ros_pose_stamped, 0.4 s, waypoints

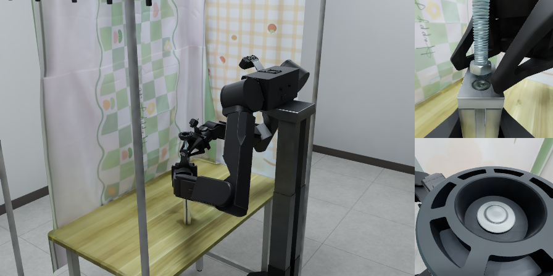R 271 188 323, 17 90 -39, 98 -18 0, 43. L 272 186 266, 55 -83 0, -83 -55 0, 30. Camera -742 1464 979, 54 -77 -34, -82 -58 0
right_pose: {position: {x: 0.2713, y: 0.1884, z: 0.3226}, orientation: {x: -0.641, y: -0.534, z: -0.425, w: 0.351}}
right_gripper: {position: 0.0430}
left_pose: {position: {x: 0.2723, y: 0.1859, z: 0.2665}, orientation: {x: 0.623, y: -0.334, z: 0.623, w: 0.334}}
left_gripper: {position: 0.0302}

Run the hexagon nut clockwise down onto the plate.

right_pose: {position: {x: 0.2886, y: 0.1846, z: 0.3166}, orientation: {x: -0.564, y: -0.622, z: -0.365, w: 0.403}}
right_gripper: {position: 0.0444}
left_pose: {position: {x: 0.2727, y: 0.1865, z: 0.2665}, orientation: {x: 0.624, y: -0.333, z: 0.624, w: 0.332}}
left_gripper: {position: 0.0000}
